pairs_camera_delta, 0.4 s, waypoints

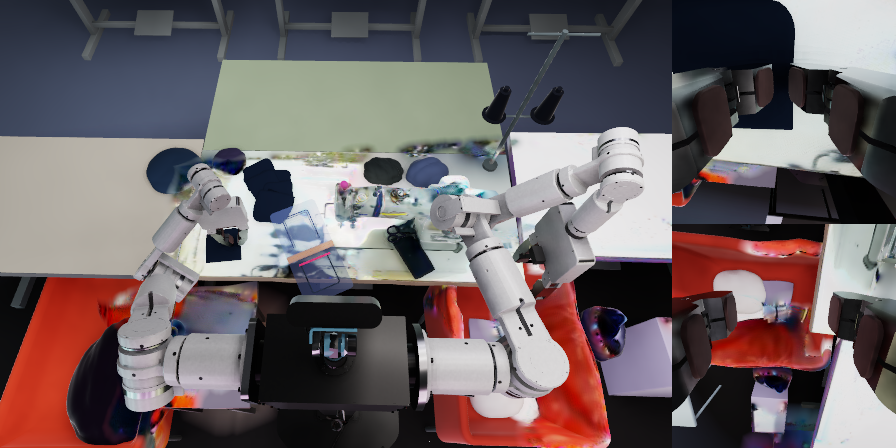R 524 150 1113, 2 48 87, 0 -88 48, 101. L -376 66 1512, 0 46 89, 99 -11 5, 26. Camera 1393, -1 -46 -89

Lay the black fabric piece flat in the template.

L: position x=+0 y=+1 z=+3 rotation rx=+0.1 ry=+0.5 rz=-0.2 grip=-2
